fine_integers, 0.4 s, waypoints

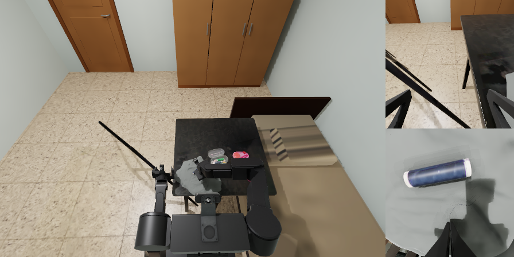R 385 -23 36, -1 0 -100, 50 -87 -1, 1. L 441 241 70, 93 2 -38, 2 -100 -2, 99. Camera -98 65 1167, 63 -2 -78, -2 -100 1
38460,-2280,3636,-30308,-8067,147,82,44093,24132,6964,-25825,-5,-17380,9920

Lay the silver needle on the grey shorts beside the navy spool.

38387,-1965,2886,-30356,-8065,194,0,44093,24132,6964,-25825,-5,-17380,9982
